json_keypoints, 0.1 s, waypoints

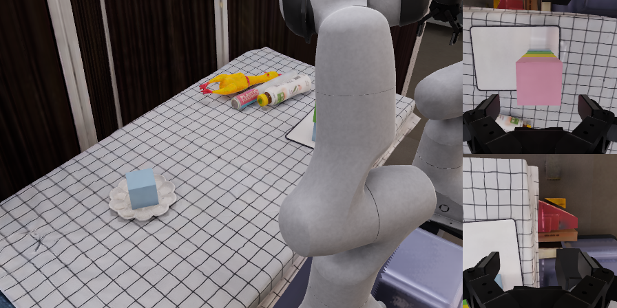R 170 -546 307, 0 0 -100, -100 -2 0, 85. L 343 -303 350, 0 0 -100, -10 100 0, 85. Camera -173 759 840, 51 -60 -62, -76 -65 0
{"right": {"points": [169.5, -546.2, 427.3, 222.1, -544.6, 307.4, 117.2, -546.9, 307.3]}, "left": {"points": [343.5, -302.5, 470.4, 338.3, -250.8, 350.3, 348.3, -355.1, 350.6]}}

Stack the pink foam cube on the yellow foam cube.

{"done": true}
